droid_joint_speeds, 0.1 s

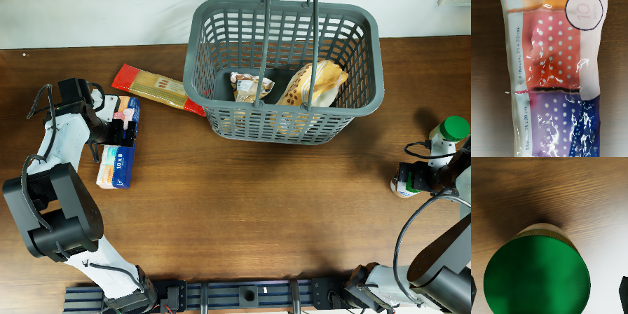R joints -39 90 57 -45 -7 -25, 252 -433 76, 25 -5 -97, -21 -98 -1, 110. L joints 15 110 78 -41 4 20, 406 360 68, 29 0 -96, -4 -100 -1, 119. Camera 23 24 894, 36 0 -93, -2 -100 -1

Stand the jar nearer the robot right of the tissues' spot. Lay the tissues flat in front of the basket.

[0.01, 0.13, -0.07, 0.18, 0.00, 0.02, 0.08, 0.00, 0.10, -0.06, 0.16, 0.00, 0.00, 0.00]
